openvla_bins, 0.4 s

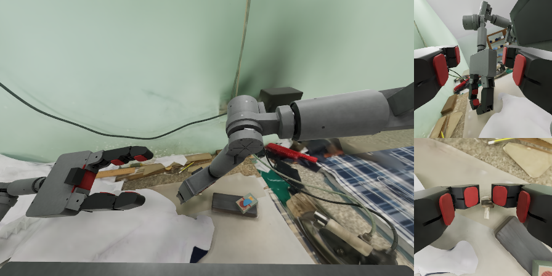R -63 236 622, -30 50 81, 78 -36 51, 3. L -179 98 384, 98 -13 -12, 5 86 -51, 106. Base. Camera 598, 0 -82 -58

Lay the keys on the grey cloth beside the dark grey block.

128 133 131 128 128 128 0 128 128 128 128 128 128 255 128 128 128
